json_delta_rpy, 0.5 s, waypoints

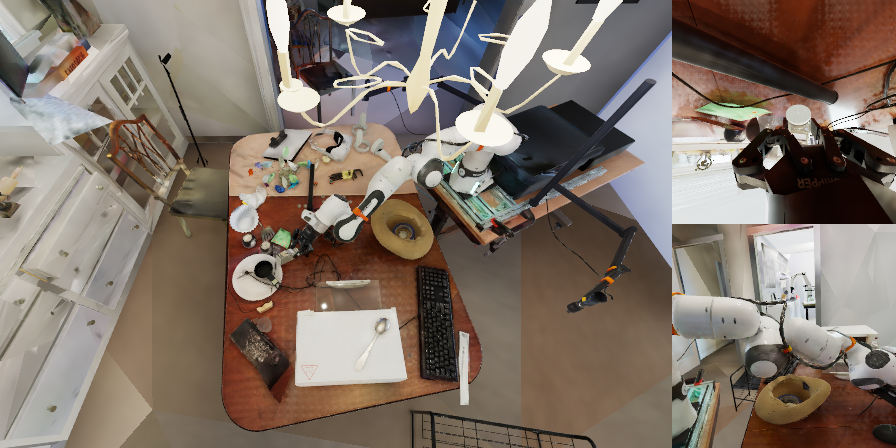R 909 -47 37, 77 11 -63, -12 99 2, 43. Camera 991 578 1195, -24 -49 -84, -90 43 0

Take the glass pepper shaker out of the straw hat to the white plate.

{"arm": {"position": {"x": 1.1, "y": 1.9, "z": 0.0}, "rotation": {"roll": -0.2, "pitch": -0.1, "yaw": 0.1}, "grip": 0.05}}
